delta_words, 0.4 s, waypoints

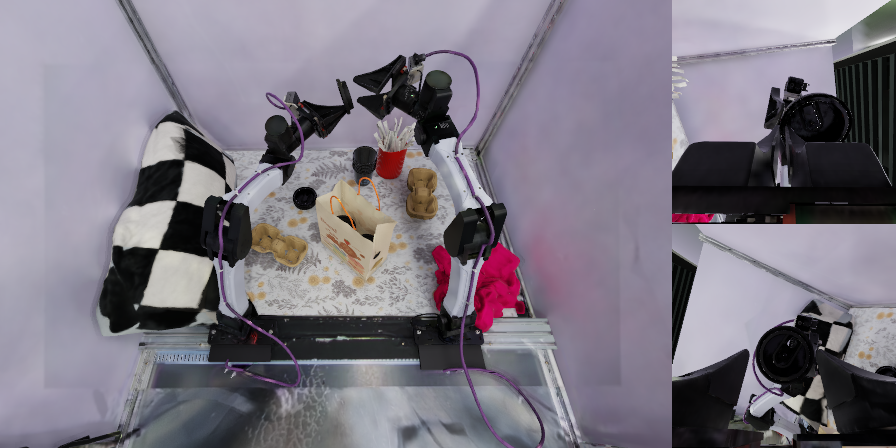R 55 488 694, -78 -12 61, 14 92 37, 84. L 2 546 690, 75 -29 59, -23 -96 -18, 8. Camera 957, -2 86 51, 100 2 0

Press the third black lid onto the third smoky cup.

R left 10 down 6 near 2 tipright 1 open 1 L down 1 tipaway 0 close 8
